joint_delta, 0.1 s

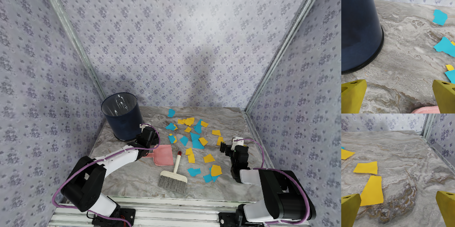R joints 0 88 20 46 12 0, 376 -345 76, 90 -22 -38, -21 -98 7, 93. L joints -28 92 51 -3 -25 -24, 406 180 109, 78 8 -62, 13 -99 3, 81. Camera -65 9 831, 68 4 -73, 4 -100 -2

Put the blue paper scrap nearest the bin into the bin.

L453589629364452396499
